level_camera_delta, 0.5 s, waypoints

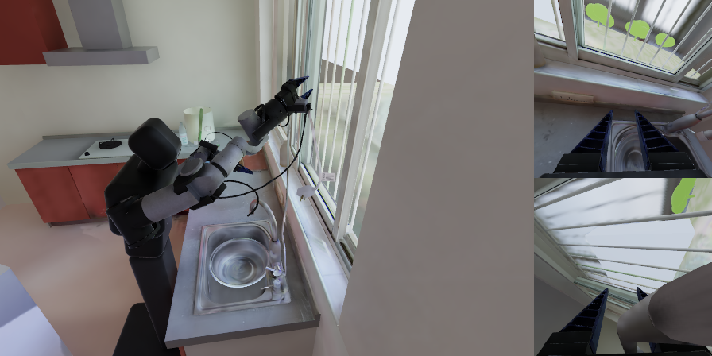R 159 204 1042, 75 -44 49, 37 90 24, 53. L -89 722 1285, 94 35 -5, 7 -33 -94, 42. Camera 1048, 0 51 86, 100 0 0

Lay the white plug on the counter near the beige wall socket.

R467514562497485502499 L512480506493494496499
